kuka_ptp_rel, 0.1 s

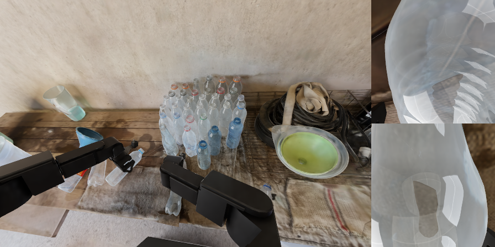R joints -52 12 83 -79 -79 -70 74, 402 -46 23, -17 2 -98, -10 -99 0, 85. L joints 59 -34 -89 66 75 6 -75, 472 248 21, -14 9 -99, -51 -86 0, 81. Camera 220 -184 704, 61 17 -78, 12 -99 -13

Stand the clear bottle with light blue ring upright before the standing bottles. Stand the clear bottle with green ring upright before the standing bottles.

R: PTP_REL {A1 -0.06, A2 -0.04, A3 0.00, A4 0.13, A5 -0.13, A6 0.19, A7 0.14}
R: GRIP(77.9)
L: PTP_REL {A1 0.03, A2 0.05, A3 -0.16, A4 -0.14, A5 0.02, A6 -0.07, A7 -0.14}
L: GRIP(74.7)
